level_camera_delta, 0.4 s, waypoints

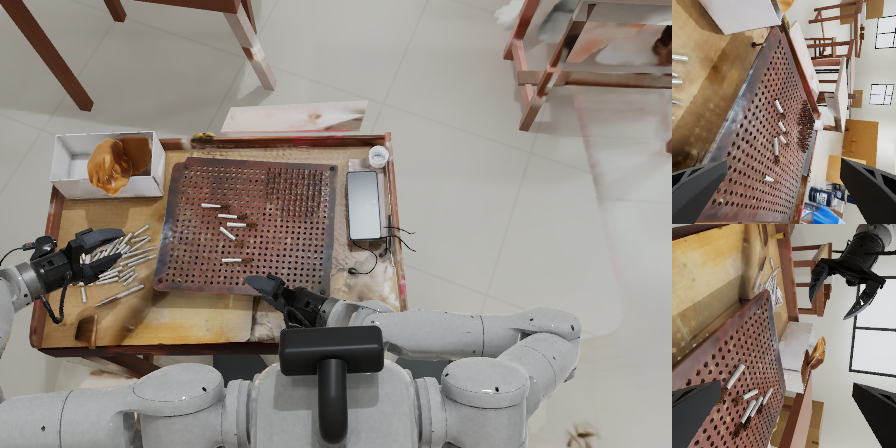R -156 1126 306, -86 31 40, -28 -95 13, 89. L -451 1125 393, 71 42 56, 34 -91 26, 89. Camera 1299, 0 93 36, 100 0 0

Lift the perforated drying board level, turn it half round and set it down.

R501502499500500499501 L497505499499500501501
